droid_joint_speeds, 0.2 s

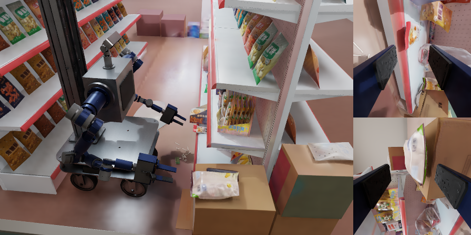R joints -126 98 141 -142 79 54 38, 469 -411 361, 97 8 -23, -23 -2 -97, 64. L joints -47 -91 90 -111 -44 4 -44, 420 421 82, 90 -5 -42, 42 -1 91, 45. Torso joints 77. Head 0 48. Camera 619 -1270 1288, -12 82 -56, 99 15 0

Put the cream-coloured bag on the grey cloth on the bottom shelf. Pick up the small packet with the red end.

[0.00, 0.00, 0.00, 0.00, 0.00, 0.00, 0.00, 0.27, 0.00, 0.00, 0.00, 0.00, 0.00, 0.00, 0.00, 0.49, 0.000, 0.00, 0.00]
